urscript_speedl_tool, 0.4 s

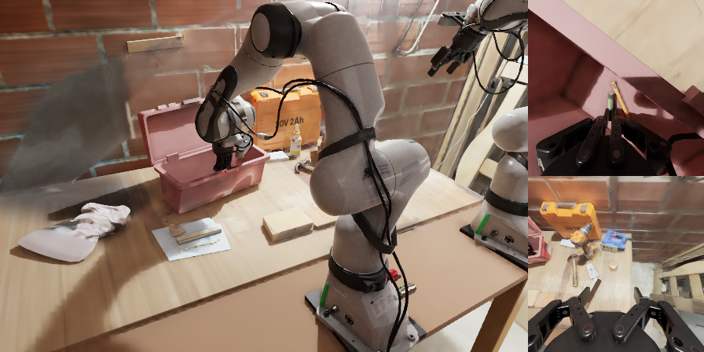R 580 249 1171, -23 87 42, 89 1 46, 90. L -145 607 1106, -4 99 11, -26 9 -96, 10. Camera 633, 0 48 88, 100 0 0

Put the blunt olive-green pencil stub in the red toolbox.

speedl(in_tool([0.000, 0.000, 0.000, 0.00, 0.00, 0.00]), a=5) # right
rq_move(0) # right
speedl(in_tool([0.001, 0.001, 0.000, 0.00, 0.00, 0.00]), a=5) # left
rq_move(185) # left
